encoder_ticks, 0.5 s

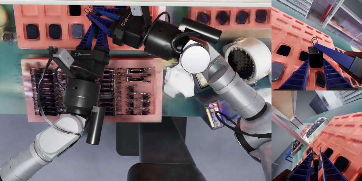R joints -44 -13 43 -73 -102 22 -122, 445 203 216, 38 91 -13, 67 -37 -64, 25. L joints 1 55 -38 -129 -41 43 -26, 413 200 197, 95 -15 -28, 2 -85 52, 34. Camera 368 92 788, -22 0 -97, 1 -100 0
1551,1897,2540,1219,891,2301,663,25,2063,2676,1613,583,1579,2541,1747,34

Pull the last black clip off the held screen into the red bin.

1549,1896,2538,1220,888,2303,666,5,2063,2676,1613,583,1579,2541,1747,20
